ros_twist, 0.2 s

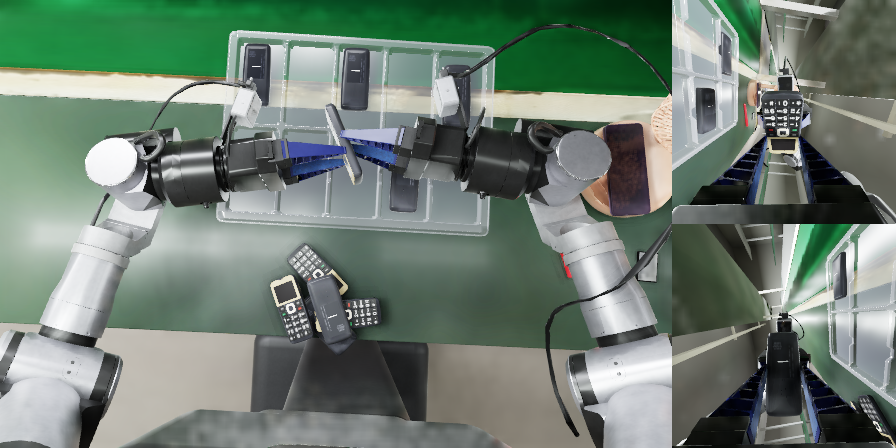R 367 -4 192, 20 98 -6, -13 -4 -99, 47. L 345 7 194, 21 -98 1, 13 4 99, 47. Camera 218 5 854, 5 0 -100, 5 -100 0

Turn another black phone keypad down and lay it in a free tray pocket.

right_twist: {linear: {x: -0.001, y: 0.000, z: 0.001}, angular: {x: 0.00, y: 0.00, z: 0.00}}
right_gripper: {position: 0.030}
left_twist: {linear: {x: 0.000, y: 0.000, z: 0.002}, angular: {x: 0.00, y: 0.00, z: 0.00}}
left_gripper: {position: 0.070}
